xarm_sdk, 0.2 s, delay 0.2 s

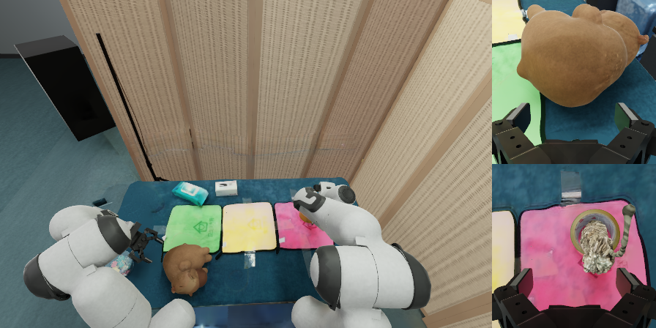R 524 -345 196, 41 7 -91, -5 -99 -10, 85. L 368 393 101, -24 -75 -61, -95 31 0, 85. Camera -96 10 1159, 69 -3 -72, -3 -100 2
right.set_servo_cartesian([523.7, -344.6, 195.8, -173.6, -23.7, -5.4])
right.set_gripper_position(847)
left.set_servo_cartesian([368.0, 392.8, 100.8, 179.7, -52.4, -107.6])
left.set_gripper_position(848)

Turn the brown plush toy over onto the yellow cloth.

right.set_servo_cartesian([474.8, -290.7, 185.3, -167.3, -13.7, -17.4])
right.set_gripper_position(846)
left.set_servo_cartesian([369.0, 393.5, 101.0, 179.9, -52.4, -107.6])
left.set_gripper_position(846)
